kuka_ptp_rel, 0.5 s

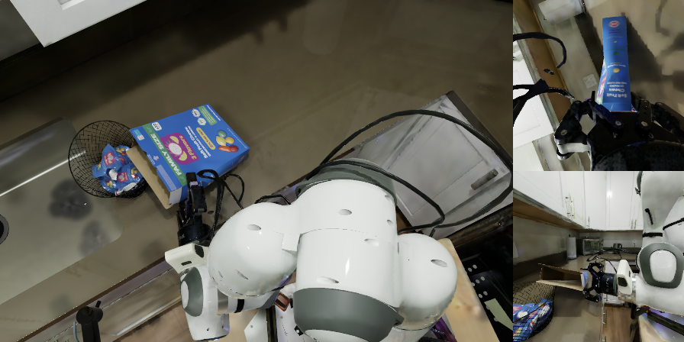R joints 22 12 41 -155 -113 94 98, 400 290 103, 99 -7 -9, -5 40 -91, 78. Camera 33 228 1068, 34 -10 -94, -28 -96 0

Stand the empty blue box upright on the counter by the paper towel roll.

PTP_REL {A1 -0.25, A2 0.31, A3 0.33, A4 0.13, A5 0.06, A6 -0.47, A7 -0.11}
GRIP(78.0)
